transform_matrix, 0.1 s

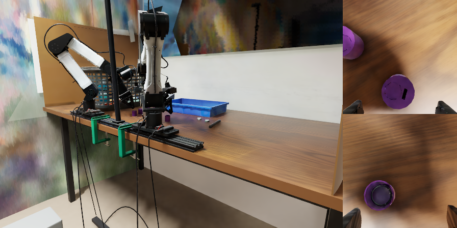R 204 -129 62, 57 -13 -81, -23 -97 0, 61. L 191 130 59, 41 -26 -88, -54 -84 0, 50. Camera -519 -792 242, 74 64 -20, 66 -75 0
right matrix: 0.787 -0.225 0.574 0.204 -0.181 -0.974 -0.134 -0.129 0.589 0.002 -0.808 0.062; gripper: 0.061
left matrix: 0.737 -0.539 0.408 0.191 -0.473 -0.842 -0.257 0.130 0.482 -0.003 -0.876 0.059; gripper: 0.050

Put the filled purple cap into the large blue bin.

right matrix: 0.754 -0.301 0.584 0.210 -0.284 -0.951 -0.123 -0.108 0.593 -0.073 -0.802 0.070; gripper: 0.062
left matrix: 0.737 -0.539 0.409 0.191 -0.473 -0.843 -0.257 0.130 0.483 -0.004 -0.876 0.059
